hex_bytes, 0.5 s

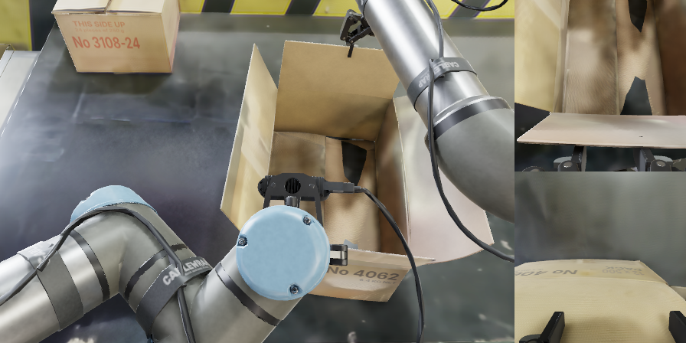R 271 577 753, 1 100 0, 99 -1 -11, 87. L 81 577 275, 18 88 43, 98 -14 -11, 44. Camera 855, 3 80 60, 100 -3 0

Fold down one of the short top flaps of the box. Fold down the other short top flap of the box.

6D37F886A8008008000079377FC8B28008008007D1
